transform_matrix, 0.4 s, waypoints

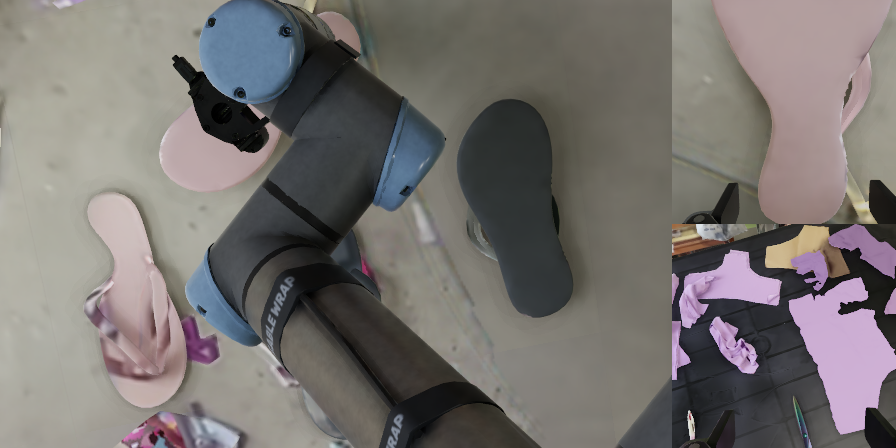R 374 -362 432, 51 1 -86, 1 -100 -1, 88. L 516 692 -647, 4 -25 -97, 72 68 -14, 88. Camera 468 786 368, -12 -12 -99, 3 -99 11
right matrix: 0.861 0.008 0.508 0.374 0.003 -1.000 0.011 -0.362 0.508 -0.008 -0.861 0.432; gripper: 0.088
left matrix: -0.692 0.721 0.041 0.516 0.692 0.678 -0.248 0.692 -0.206 -0.143 -0.968 -0.647; gripper: 0.088

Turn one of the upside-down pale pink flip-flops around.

left matrix: -0.692 0.721 0.039 0.517 0.690 0.677 -0.256 0.686 -0.211 -0.151 -0.966 -0.662; gripper: 0.046
